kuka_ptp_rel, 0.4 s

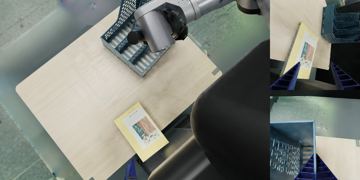R joints -72 -48 77 -103 -57 109 66, 350 -282 234, 8 -64 -77, -99 -13 0, 3. L joints 34 61 -51 -99 29 -42 30, 78 189 137, 69 -59 -42, 17 -43 88, 66. Camera 170 86 978, 13 -11 -99, -65 -76 0

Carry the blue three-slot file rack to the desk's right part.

R: PTP_REL {A1 -4.18, A2 0.43, A3 4.21, A4 2.36, A5 -5.41, A6 -2.73, A7 4.08}
R: GRIP(0.0)
L: PTP_REL {A1 -7.39, A2 -16.61, A3 -9.27, A4 32.19, A5 -4.19, A6 -17.66, A7 -12.98}
L: GRIP(66.3)
